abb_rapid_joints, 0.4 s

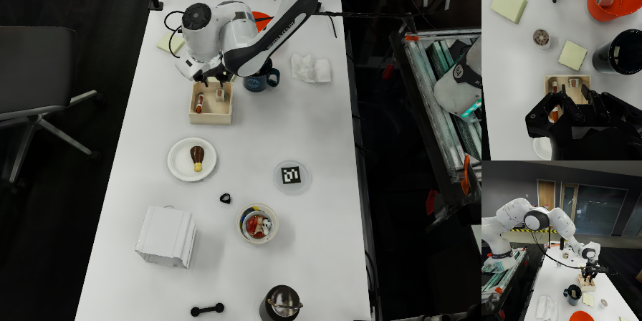R joints -17 61 11 -76 -32 132 -73, 698 -155 94, -6 -22 -97, -99 11 4, 45. Camera 659 591 1012, -3 -45 -89, -100 6 0
MoveAbsJ [-17.4,61.0,11.0,-76.3,-31.7,132.3,-73.1], vmax, fine, tool0;
g_MoveTo 44.5;

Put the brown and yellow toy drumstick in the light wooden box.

MoveAbsJ [-16.4,54.5,17.2,-82.8,-29.6,132.9,-72.7], vmax, fine, tool0;
g_MoveTo 44.1;
